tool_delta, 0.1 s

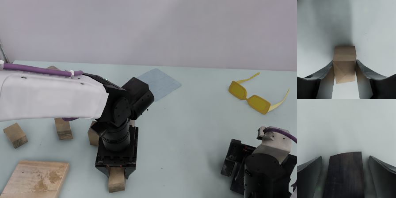R 266 546 379, 31 26 91, 95 2 -33, 87. L -65 536 341, 0 98 22, 100 1 -3, 35. Camera 565, 1 67 75, 100 -1 0

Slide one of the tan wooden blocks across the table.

R497502500499499499460 L503501497500501501539
